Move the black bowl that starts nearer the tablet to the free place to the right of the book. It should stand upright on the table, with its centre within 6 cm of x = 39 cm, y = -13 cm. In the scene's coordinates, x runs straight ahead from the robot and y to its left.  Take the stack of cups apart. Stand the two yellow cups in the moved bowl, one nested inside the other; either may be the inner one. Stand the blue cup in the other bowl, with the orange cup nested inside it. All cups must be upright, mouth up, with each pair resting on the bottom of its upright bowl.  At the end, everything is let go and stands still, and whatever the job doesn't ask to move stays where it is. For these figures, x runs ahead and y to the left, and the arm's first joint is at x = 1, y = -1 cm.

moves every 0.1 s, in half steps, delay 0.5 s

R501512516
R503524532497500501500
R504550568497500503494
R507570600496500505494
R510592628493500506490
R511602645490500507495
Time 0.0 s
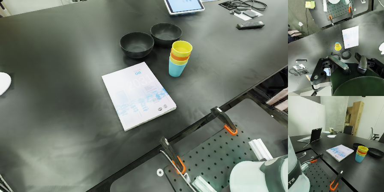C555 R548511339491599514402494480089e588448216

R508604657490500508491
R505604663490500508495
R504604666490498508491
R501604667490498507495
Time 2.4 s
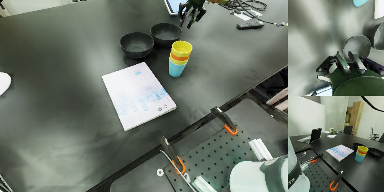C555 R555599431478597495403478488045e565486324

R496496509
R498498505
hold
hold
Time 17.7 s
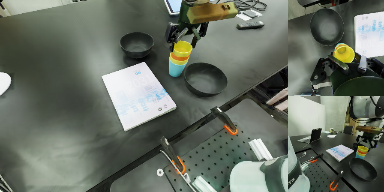C555 R540589366501600497404500471089e566446283

R499504502502500501460
R500504500502500501460
R501504498502500501460
R500504496500500500460
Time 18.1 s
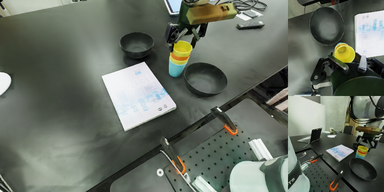C555 R540589367500600498404500471088e566446284

R500504496
R500502496
R500502496
R500502496
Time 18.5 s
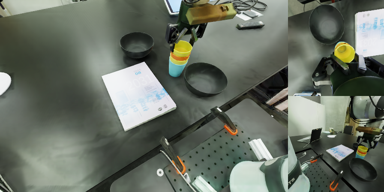C555 R539589368500600500404500471077e566447284

R503480484
R509460471
R509418471
R507380475
R509350476
R512338475
R531360461499506502490
R550388448498512504490
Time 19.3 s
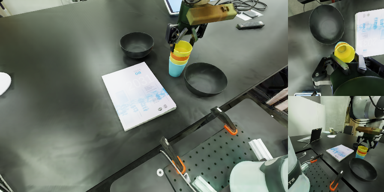C555 R540588368500600500404500471077e566446282

R582428425498520504490
R607458404497524503490
R607492399498526504490
R597514403498526504490
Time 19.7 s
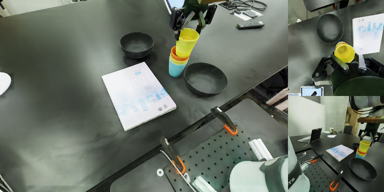C555 R541573366501600501404501472077e569442271

R566546427501518503490
R540574450503510503490
R518584471
R506584487
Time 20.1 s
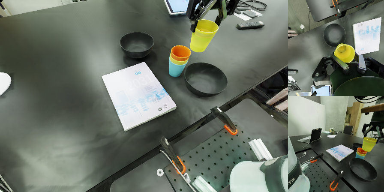C555 R554565359501600500402501481077e573439259

R502566501
R501548507
R501524512
R501506512
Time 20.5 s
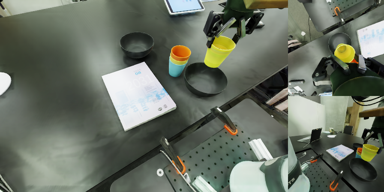C555 R565573348500600499400500491077e575439253

R501494512
R503488512
R501486512
R501486512
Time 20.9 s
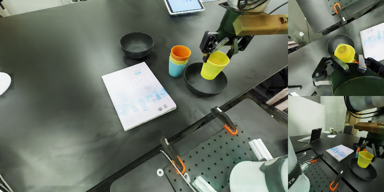C555 R565584346500600499400500491077e574440260

R501488507
R501492503
R501494498
R500496496
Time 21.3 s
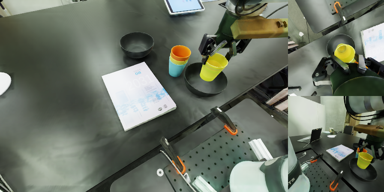C555 R565586346500600499400500491077e574440263

R501496494
R501496494
R501496494
R500498496
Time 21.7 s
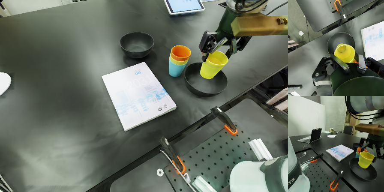C555 R565585348500600500400500491077e574440263

hold
hold
hold
hold
R499516508
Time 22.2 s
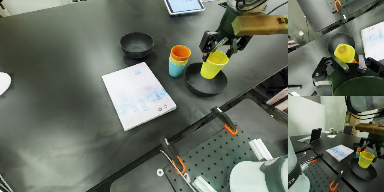C555 R565584348500600500400500491077e574440262

R497532516
R496550518
R494566519
R494576519
R492580518
R493580516
R492580518
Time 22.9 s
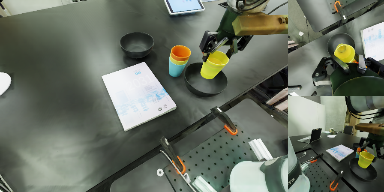C555 R565585347500600499400500491077e574440263

R492570518
R494564519
R493546516
R493532515
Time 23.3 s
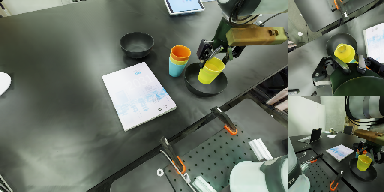C555 R565593347500600499400500491077e573441271

R494522513
R492516512
R492514512504500500514
R493514510504500500513
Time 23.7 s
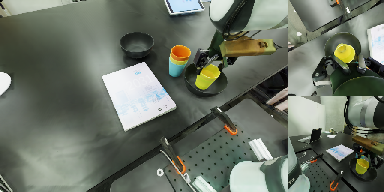C555 R565601347500600498400500491077e572444279

R496494509504500500513
R499474506504500500507
R498430505
R496390505
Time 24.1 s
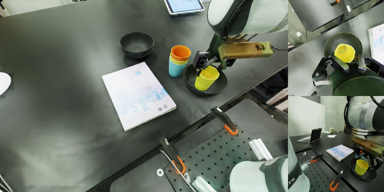C555 R565602347500600498400500491077e572445281

R479362512500498500500
R461348522500496500500
R428376542500486500500
R399410557500478500500
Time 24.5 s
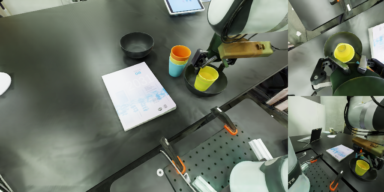C555 R565601348500600499400500491090e572444279

R383464568498470499500
R378506576496468498500
R400548566495476498500
R425578558494486499500
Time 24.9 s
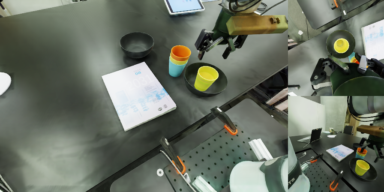C555 R563584352500600500401500489090e573441267

R457584542494494499500
R477574531
R486552522
R488530517
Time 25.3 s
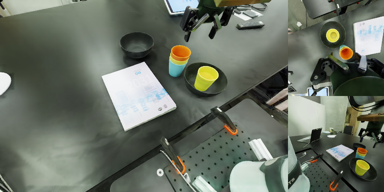C555 R547574361499600503403500476090e571440265

R491516516
R492510514
R492510512
R491510509
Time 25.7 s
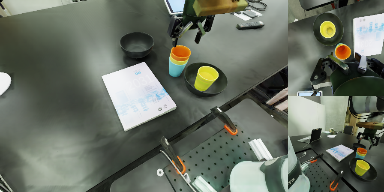C555 R541583365499600499404499472090e568444277

R493510506
R497508503
R499504502
hold
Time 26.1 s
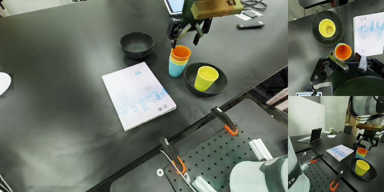C555 R540585366499600499404499472090e567444279

R502498501
R503496499
R503498499
R503498499
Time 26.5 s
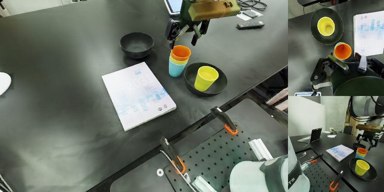C555 R539586367499600499404499471090e566445281

R503498499
hold
hold
hold
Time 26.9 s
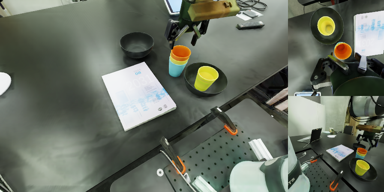C555 R539586367499600500404499471090e566445281

hold
hold
hold
hold
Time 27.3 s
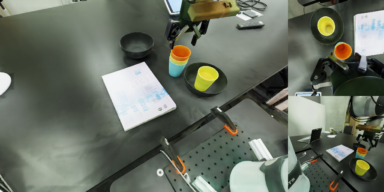C555 R539586367500600500404499472090e566446282

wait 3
R499514497
R499532497
R498554499
R500574500
R498578504
R498574505
R498556505
R497540507
R497524507
R498514510
R498512510
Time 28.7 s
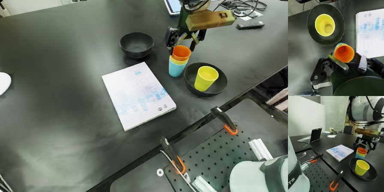C555 R540594367500600500404500471090e565447286

R498510510
R497512507500500500460
R498512505500500500460
R498510504500500500460
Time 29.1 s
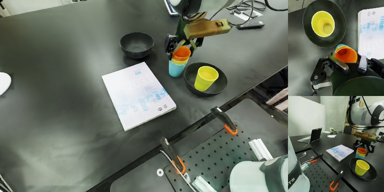C555 R540598366500600499404500471090e564449290

R498506504500500500460
R500506500500500500460
R500506500500500500460
R500506500
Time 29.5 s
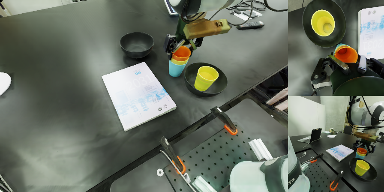C555 R540599367500600500404500471082e564450290

R500506500
R500506500
R500506500
R504484486
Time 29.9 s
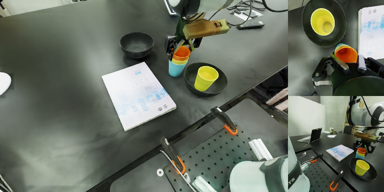C555 R539599368500600500404500471077e564450290

R507464475
R507426475
R507390475
R511354470
R515330467
R533342451497504501490
R550362437497510501490
R581406414497518503490
R605440394497524503490
R614476389497528503490
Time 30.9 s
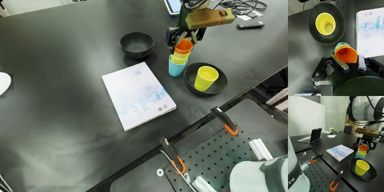C555 R540589368500600501404500472077e566446283

R610498389498530504490
R582520407498522504490
R556536431501512503490
R528536453503504503490
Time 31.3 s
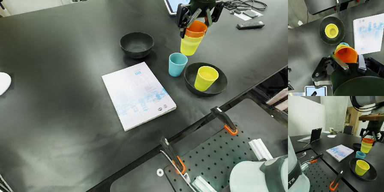C555 R547572364501600501403502477077e570441268

R514530469
R508516482
R506504487
R506498492
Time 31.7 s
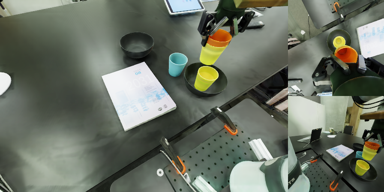C555 R563574352501600498401501490077e574439258

R506494492
R506494492
R506494492
R506494492
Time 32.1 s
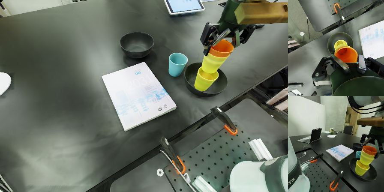C555 R565579349500600499400500491077e575439258

R503492493
R501492494
R496490494
R495492496
R495494496
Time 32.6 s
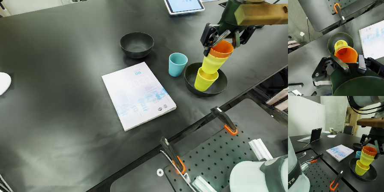C555 R565580349500600499400500492077e575439259

hold
hold
hold
hold
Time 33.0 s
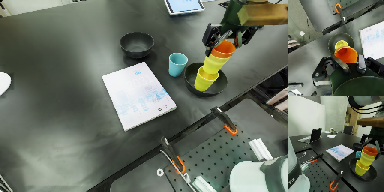C555 R566579348500600500400500491077e575439257

hold
R498518504
R498534505
R497550507
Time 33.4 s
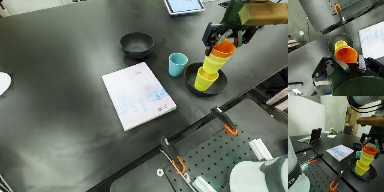C555 R565578348499600500400499490077e575439256

R495564511
R493574510
R493576510
R494578508
R496576509
R496568509
R496560509
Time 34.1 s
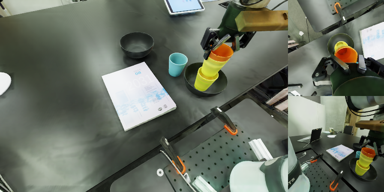C555 R565583347499600500400499491077e574440260

R496542509
R496528509
R496518509
R496512509
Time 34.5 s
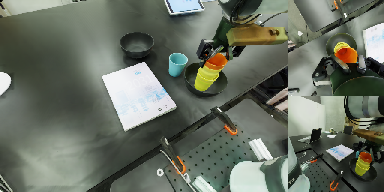C555 R565592347499600500400499491077e573441269

R497510507501500498514
R497510507501500498512
R500490504501500498512
R503468503501500498507
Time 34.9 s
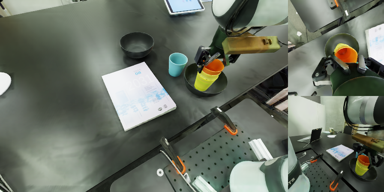C555 R565597346499600499400499491077e572442274

R503430503
R503396499
R490386508501498498500
R477390516501496498500
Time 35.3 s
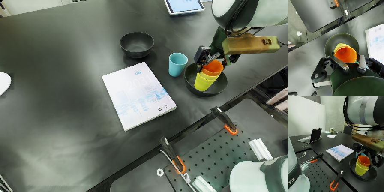C555 R565597346499600499400499491086e572442274

R445422539499488497500
R416456559497480497500
R390492577496474498500
R378518590495470498500
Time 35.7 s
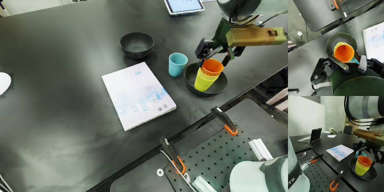C555 R565589348499600500400499491089e573441268

R394562584492476499500
R413594575490482498500
R445616554492490499500
R468624542495496498500
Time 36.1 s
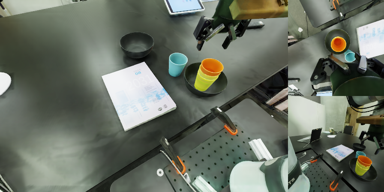C555 R557576353499600503401500484089e573440259

R482606529
R489582524
R491552520
R494530519
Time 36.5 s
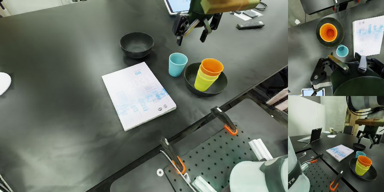C555 R543580362499600502404500473089e569442271

R494518517
R495514515
R494516513
R495516511
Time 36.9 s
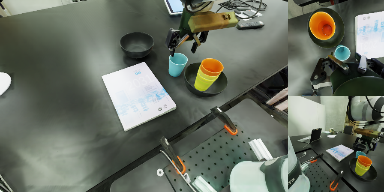C555 R540593364499600499404499472089e566446284

R498516510
R499514508
R499510506
R500504504
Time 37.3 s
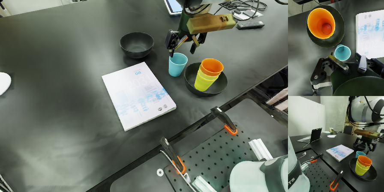C555 R540594365499600499404499472089e565447286

hold
R501496498
R501496498
R502496496
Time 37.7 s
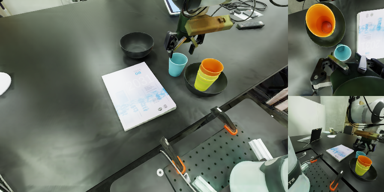C555 R540596366500600499404500471089e564448287

R502496496
R502496496
R502496496
R502496496
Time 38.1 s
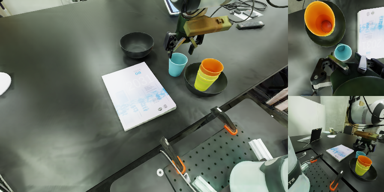C555 R540597367500600500404500472089e564449288

R502496496
R502496496
R502496496
R502496496
R502496496
R500498496
R500498496
R502500496
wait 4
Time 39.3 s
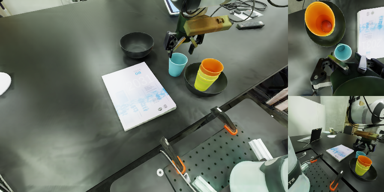C555 R540596367500600500404500472089e564449288

hold
R497516507
R495534515
R494546517
R494558519
R495554520
R495546520
R495534520
R495524520
